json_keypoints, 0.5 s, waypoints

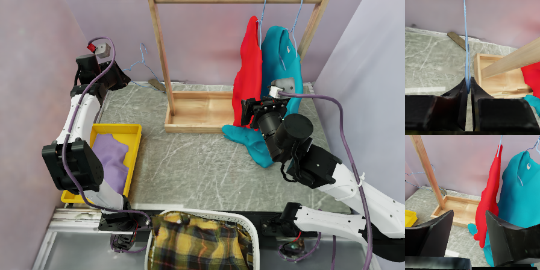R 245 -133 425, 97 23 7, 23 -97 0, 60. L 480 326 291, 91 -18 -38, -5 -95 32, 3. Camera -185 -11 884, 56 4 -83, 3 -100 -2
{"right": {"points": [128.7, -160.4, 417.4, 236.1, -93.9, 425.3, 254.5, -172.2, 425.3]}, "left": {"points": [371.2, 347.4, 336.5, 479.7, 315.3, 294.9, 480.9, 337.2, 287.5]}}

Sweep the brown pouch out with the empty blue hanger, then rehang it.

{"right": {"points": [128.8, -160.4, 417.5, 236.0, -93.2, 425.5, 254.7, -172.7, 425.5]}, "left": {"points": [372.4, 362.1, 330.4, 480.5, 340.6, 282.1, 480.2, 359.9, 276.8]}}
